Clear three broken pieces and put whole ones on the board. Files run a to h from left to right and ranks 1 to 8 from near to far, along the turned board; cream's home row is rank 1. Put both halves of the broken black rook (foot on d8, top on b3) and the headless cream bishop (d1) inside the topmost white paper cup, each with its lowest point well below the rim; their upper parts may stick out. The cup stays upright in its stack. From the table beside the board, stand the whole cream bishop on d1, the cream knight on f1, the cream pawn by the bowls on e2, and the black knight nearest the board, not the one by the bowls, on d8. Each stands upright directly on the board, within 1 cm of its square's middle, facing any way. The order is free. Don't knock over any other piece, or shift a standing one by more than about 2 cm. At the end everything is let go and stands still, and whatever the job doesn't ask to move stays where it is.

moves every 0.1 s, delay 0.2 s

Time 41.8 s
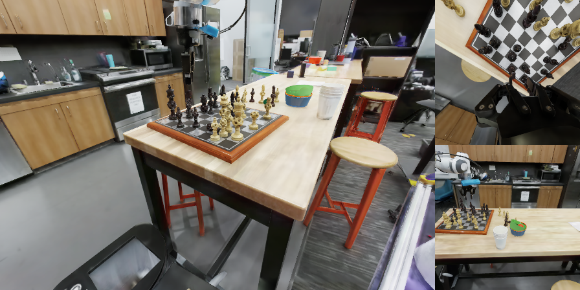C529 R471535426496600500496500400046e553462335

R520503455497509488500
R522508455497509488500
R523510455497509487500
R523512456497510487500
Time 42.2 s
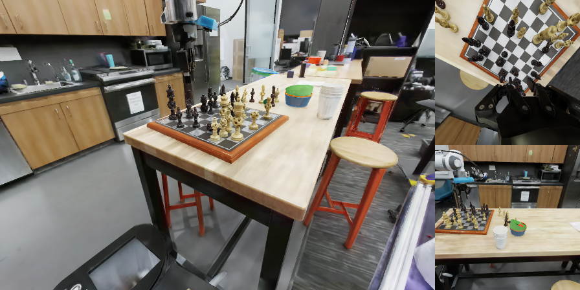C529 R474535415507600498488499401046e552457330

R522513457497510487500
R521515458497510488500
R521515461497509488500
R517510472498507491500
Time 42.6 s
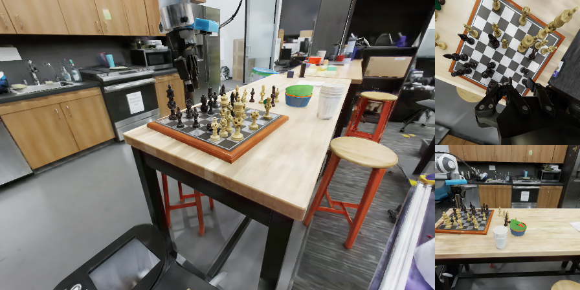C529 R478540402519598494478499402046e552454325

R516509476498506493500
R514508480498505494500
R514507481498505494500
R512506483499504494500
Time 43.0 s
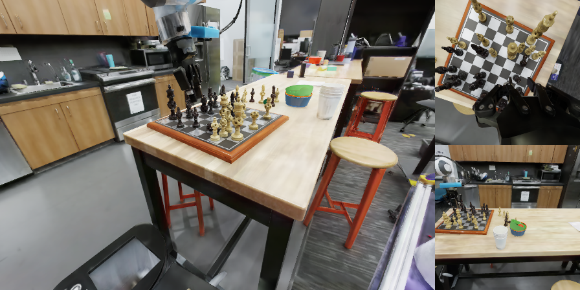C529 R481544394526596491472499404046e552453322

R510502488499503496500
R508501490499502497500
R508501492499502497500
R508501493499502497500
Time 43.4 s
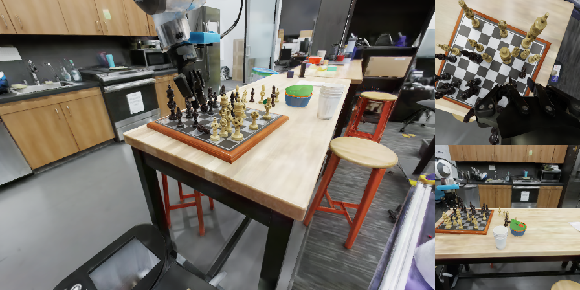C529 R483547390529595490469499405046e552452321

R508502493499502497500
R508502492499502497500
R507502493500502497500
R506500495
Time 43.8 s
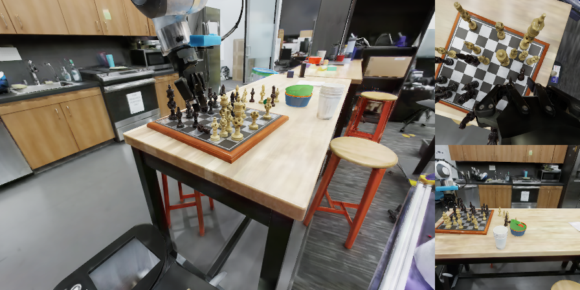C529 R484549388531594489467499406046e552452321

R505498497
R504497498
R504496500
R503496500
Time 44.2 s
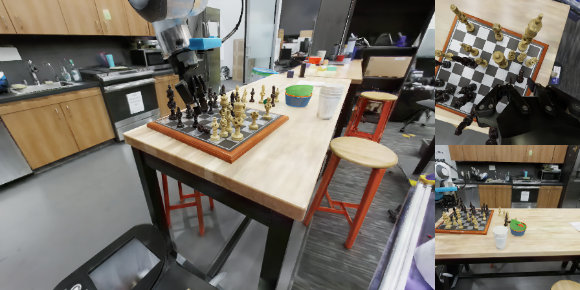C529 R485550387532594488466500406046e552452320

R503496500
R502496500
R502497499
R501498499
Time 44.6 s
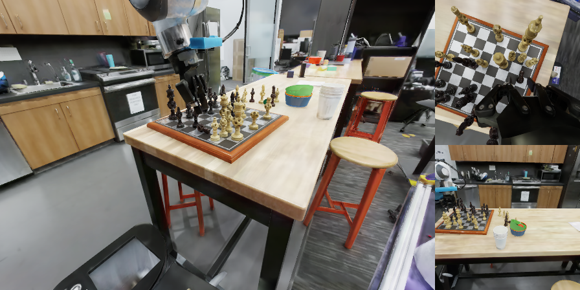C529 R485550387532594489466500406046e552452320

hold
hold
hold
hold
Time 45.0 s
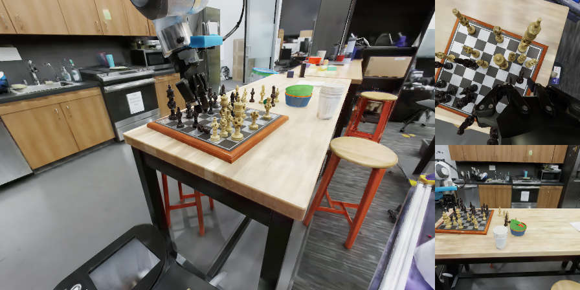C529 R486549387532594489466500406046e552451320

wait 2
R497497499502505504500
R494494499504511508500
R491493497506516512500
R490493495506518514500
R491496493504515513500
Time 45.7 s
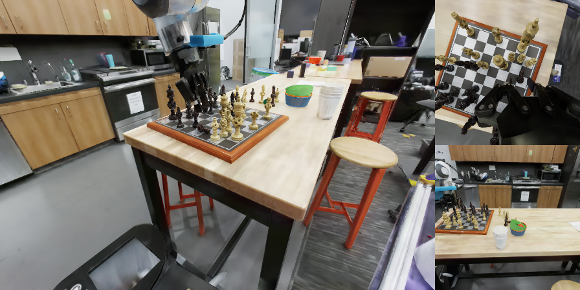C529 R485548387529595490459503409046e554450319

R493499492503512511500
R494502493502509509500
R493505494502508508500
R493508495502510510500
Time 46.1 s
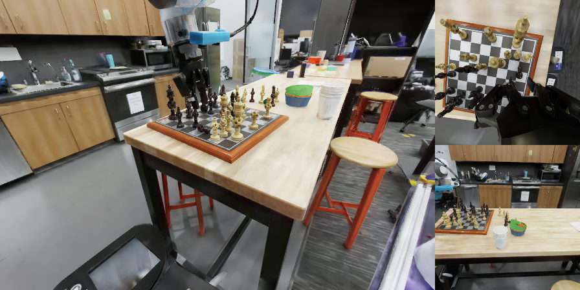C529 R484546386520598492448503415046e558446317

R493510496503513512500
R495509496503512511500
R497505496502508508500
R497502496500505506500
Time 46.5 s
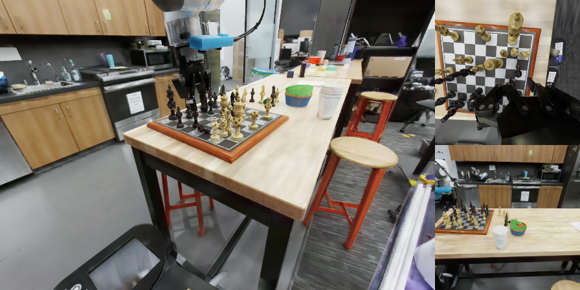C529 R483548386513599494440503420046e561444315

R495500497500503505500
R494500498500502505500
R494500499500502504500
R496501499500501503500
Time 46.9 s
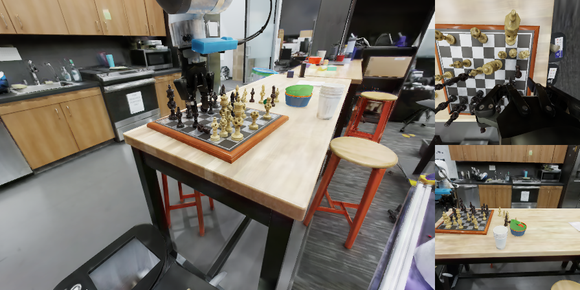C529 R483549386510599495437502422046e563442315

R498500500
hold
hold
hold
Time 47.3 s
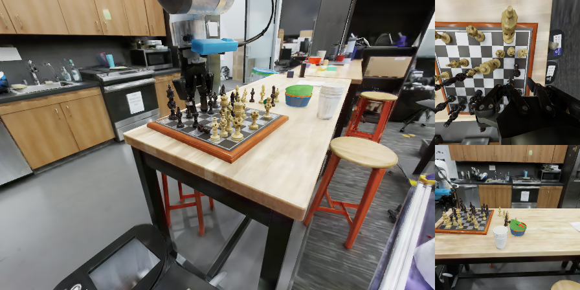C529 R482549385507600494436500423046e563442314

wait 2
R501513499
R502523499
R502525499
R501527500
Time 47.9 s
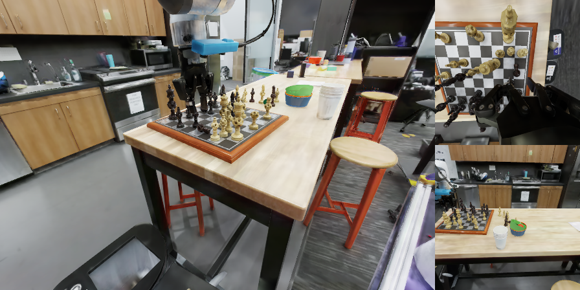C529 R482550385507600495436500423046e563442314

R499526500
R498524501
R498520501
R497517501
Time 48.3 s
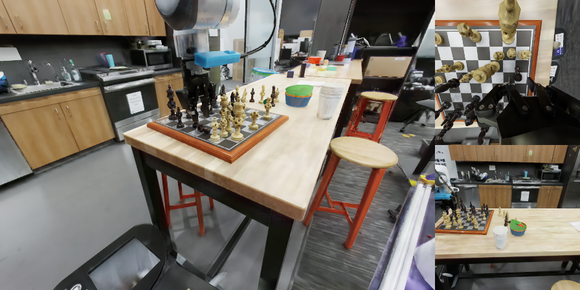C529 R483557384507600495435500424046e562443315

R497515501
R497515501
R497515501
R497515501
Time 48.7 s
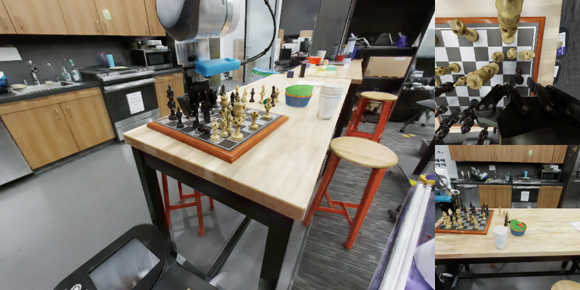C529 R484561384507600495435501424046e561444315

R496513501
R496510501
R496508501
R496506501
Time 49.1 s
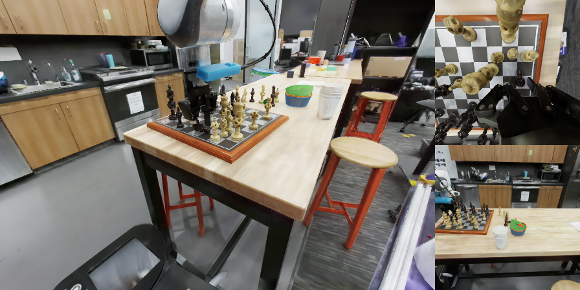C529 R484563384507600495435501424046e560444315

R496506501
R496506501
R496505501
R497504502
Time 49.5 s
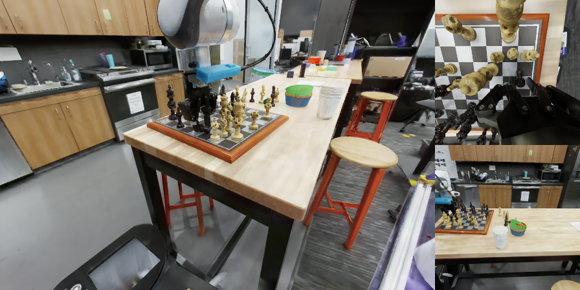C529 R484564384507600495436501423046e560444315

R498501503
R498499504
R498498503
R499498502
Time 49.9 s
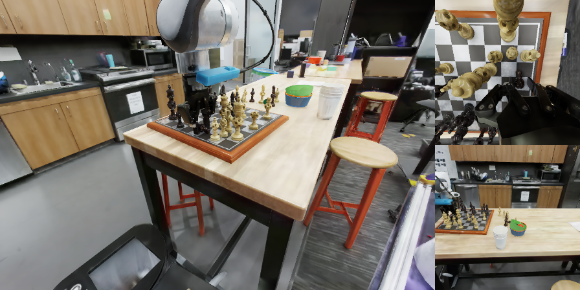C529 R483565384507600495437500423046e559445316

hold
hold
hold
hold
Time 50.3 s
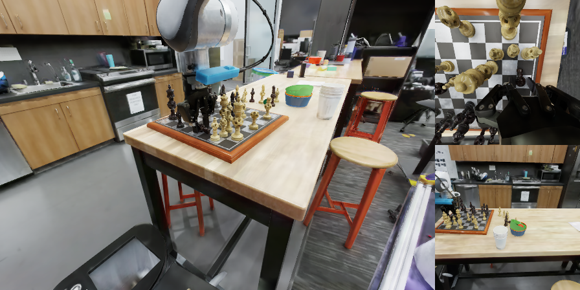C529 R483565385507600495436500423046e559445316

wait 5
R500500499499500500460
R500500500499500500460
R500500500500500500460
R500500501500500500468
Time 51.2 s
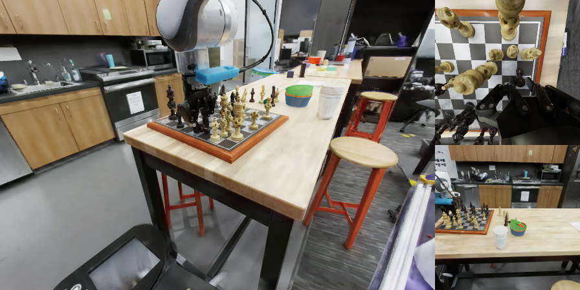C529 R483565384507600494436500423032e559445316

R500500500500500500474
R500500500500500500474
R500500500500500500474
hold
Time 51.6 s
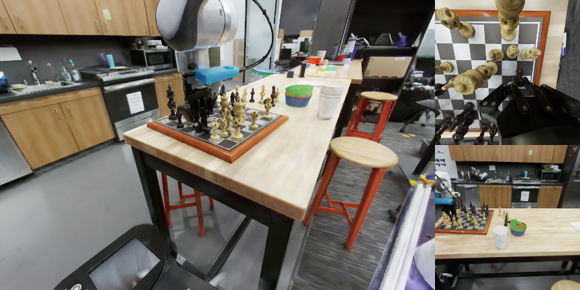C529 R483565384507600494436500423026e559445316

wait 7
R499489501
R498477502
R498464502
R499453502
R501447502
R502445503
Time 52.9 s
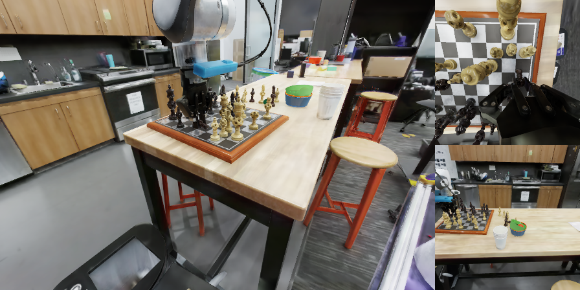C529 R481558385507600493437499423026e560444316

R509446505
R515449508503500499490
R526455511503500499490
R534459513503499499490
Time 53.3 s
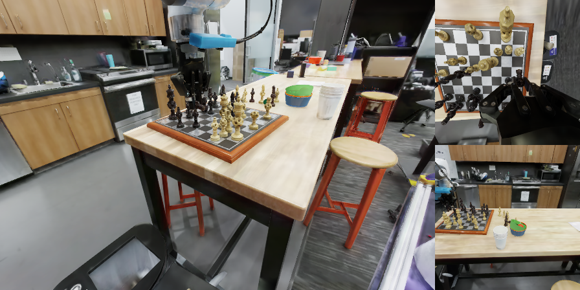C529 R480543385505600492437497422026e565441315

R543466514503498499490
R548471514503498499490
R552478513503497500490
R554484511503497500490
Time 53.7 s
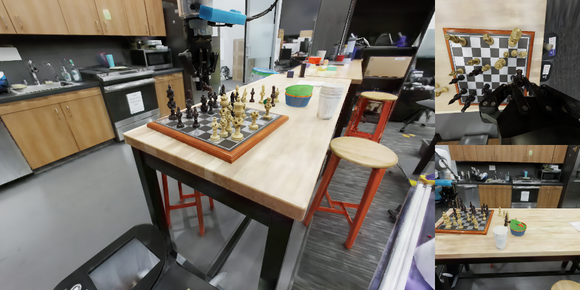C529 R488531390504600493437497422026e571438314

R556488509503496500490
R556490508503496500490
R556492508503496501490
R556494508503496501490
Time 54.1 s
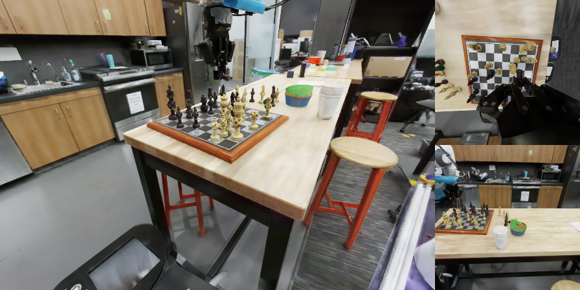C529 R502526395504600494440498420026e579435312

R556496509504496502490
R555498509504496502490
R553499509505496503490
R552501509505496503490
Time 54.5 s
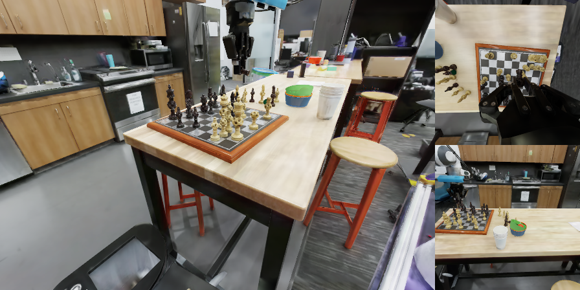C529 R517524399503600494442497419026e587432310

R552502509505496503490
R552503509504496503490
R551504510504495503490
R550505510505495503490
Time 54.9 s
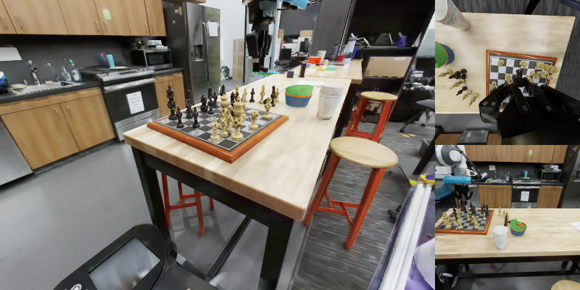C529 R531523403501600495444497417026e595431308

R550505510505495502490
R550506510505496502490
R549507510505496503490
R549507510505495503490
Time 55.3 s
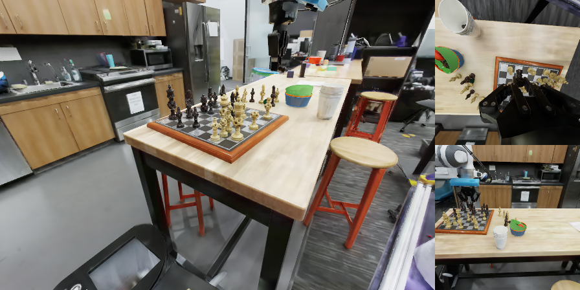C529 R546524408500600497447497415026e601430306

R549508510505495503490
R548508510504495502490
R548509510504496502490
R547510510504496502490
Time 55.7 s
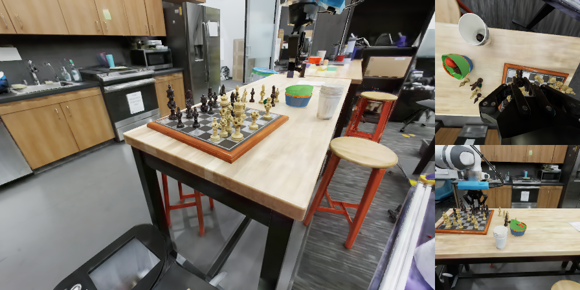C529 R560525412497600498450497414026e605430304

R547511510505496502490
R547511510505495502490
R546512510505495502490
R546512510504496502490
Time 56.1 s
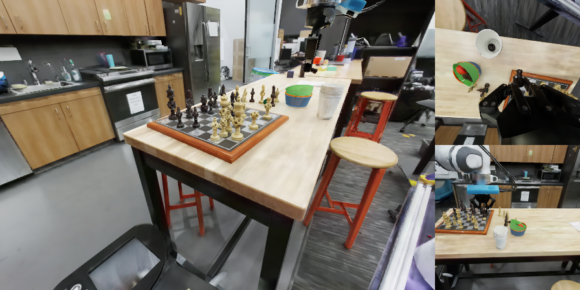C529 R574527416496600499452497412026e608430304

R545513510504496502490
R540513510504496502490
R530513508503497502490
R523513508503498502490
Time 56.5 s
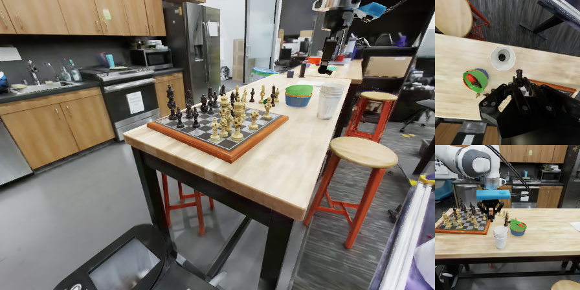C529 R589528419494600500456498410026e610430304

R518513508503499501490
R516513508503499501490
R514512507
R512511507
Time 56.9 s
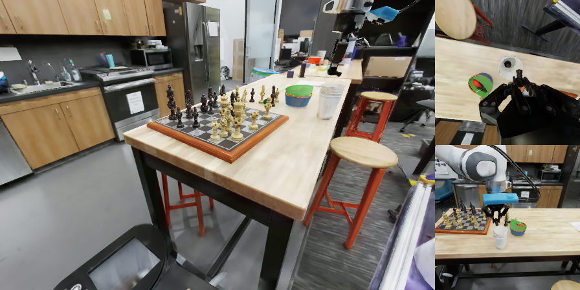C529 R596530420494600501457498410026e610431305

R510510506
R506508506
R506508506
R506509506502499502490
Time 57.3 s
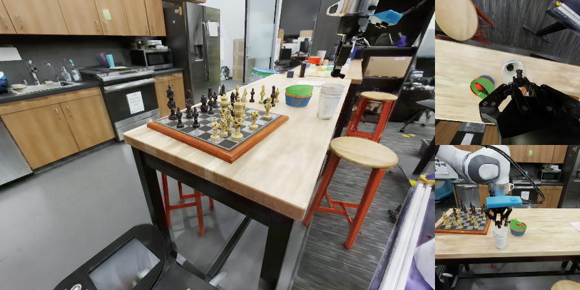C529 R599532421494600501458498409026e609431306

R507510506
R507509506
R505507506
R502505506
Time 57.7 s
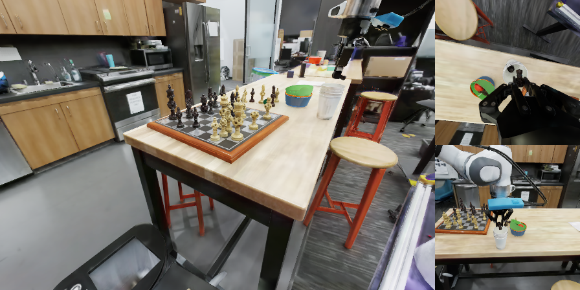C529 R601533421492600501458498409026e609431307

R501504506
R501503505
R501503504
R500503502
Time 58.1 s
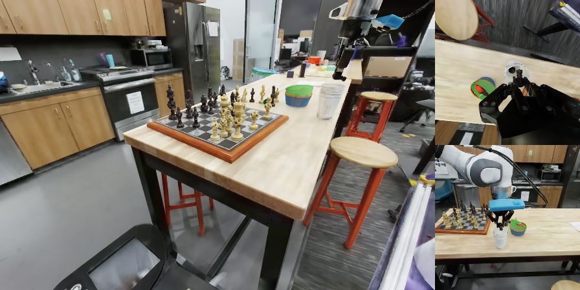C529 R602534422492600502458498409026e608431307

R498502500
R497502499
R497501498
R498501498
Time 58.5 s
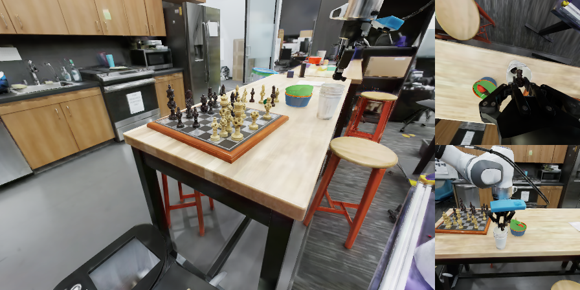C529 R602534423492600503458499409026e608431308

R499501498
hold
hold
hold
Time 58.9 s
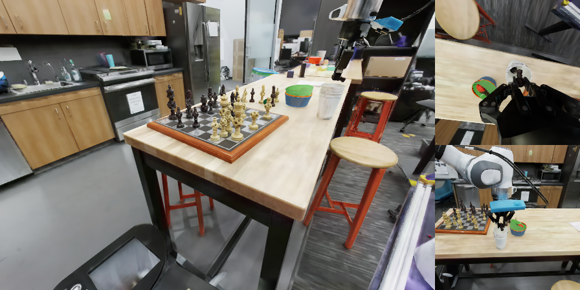C529 R602535423492600503459499409026e608431308

hold
hold
hold
hold
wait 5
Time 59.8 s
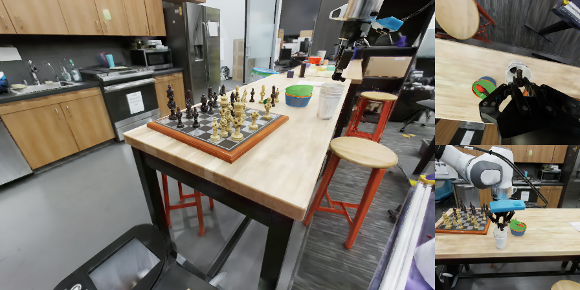C529 R601535423492600503459499409026e608431307

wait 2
R499509500
R498516500
R498519501
R499520502
R501519503
R502517504
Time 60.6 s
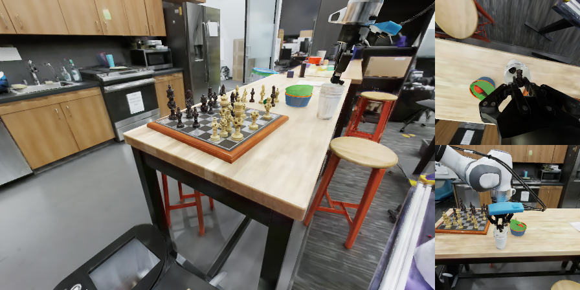C529 R600538422491600503458499409026e608431308

R502515504
R502514505
R502513505
R503513505
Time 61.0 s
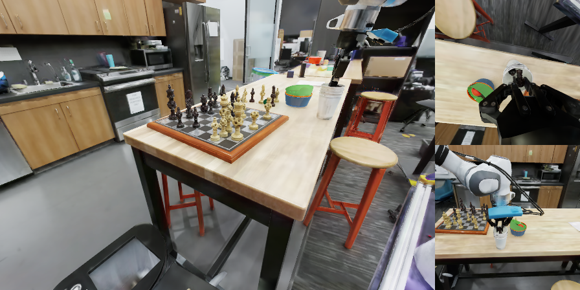C529 R600542422491600503457499410026e606431309

R503511504
R503509504
R503506504
R503504504
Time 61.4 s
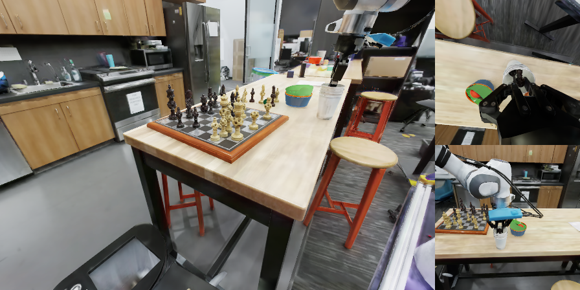C529 R600544422491600503457499410026e605431311

R503504503
R503503503
R503503503
R502502503
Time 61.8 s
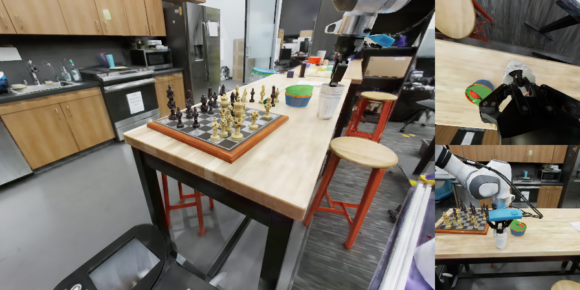C529 R600545422491600503458499409026e604431311

R502501503
R501499503
R501498502
R500498502
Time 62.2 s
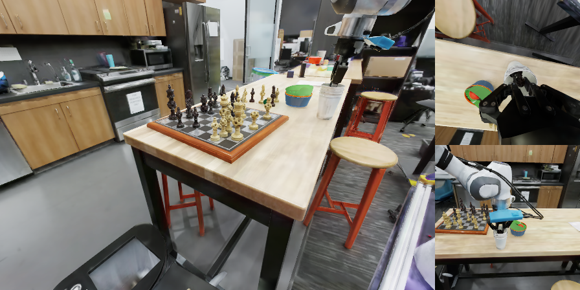C529 R600546423492600503458499409026e603432312

R500498500
hold
hold
hold
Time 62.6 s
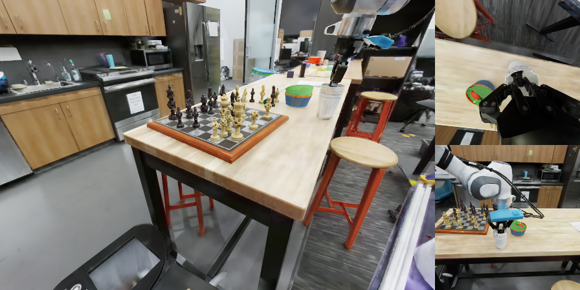C529 R600546423492600503458500409026e603432312

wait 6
R500499499500500500514
R500499499500500500505
R500499499500500500505
hold
hold
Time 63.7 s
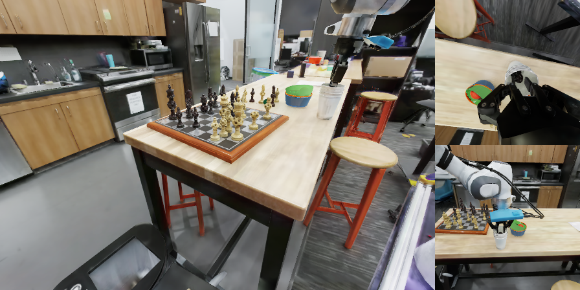C529 R600546423492600503458499409030e603432312

hold
hold
hold
hold
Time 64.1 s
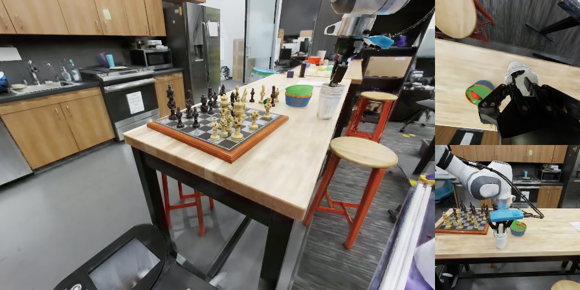C529 R600546423492600503458499409030e603432312

R501488499
R502477499
R502465502
R500458505
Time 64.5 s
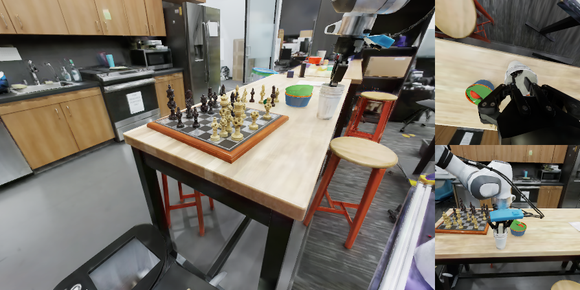C529 R601544423492600503459499409030e604432311

R494461514
R489467523501502499500
R484479533500502498500
R479489540499503498500
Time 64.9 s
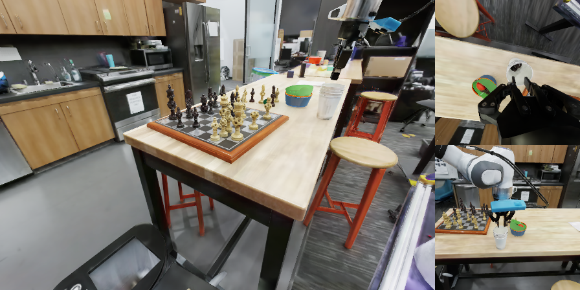C529 R600532426490599504459499409030e606431310

R476500546499503497500
R475508550499502497500
R475514552499501496500
R476518553499500496500
